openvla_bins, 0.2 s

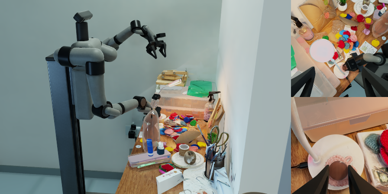R 76 114 1872, 41 34 85, 86 17 -48, 27. L 90 -248 1786, 39 88 -27, -82 20 -53, 67. Camera 794, 0 -94 -34

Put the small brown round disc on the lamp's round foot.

128 128 128 128 128 128 65 128 128 128 128 128 128 189
